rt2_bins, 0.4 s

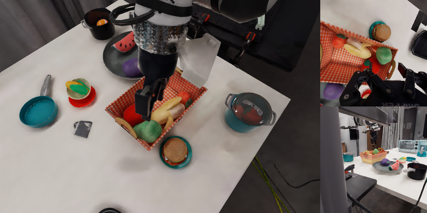R 665 -4 168, 29 7 -95, 93 19 30, 72. Camera 811 119 550, -37 -26 -89, -56 83 0

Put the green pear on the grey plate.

0 128 128 127 128 128 128 46
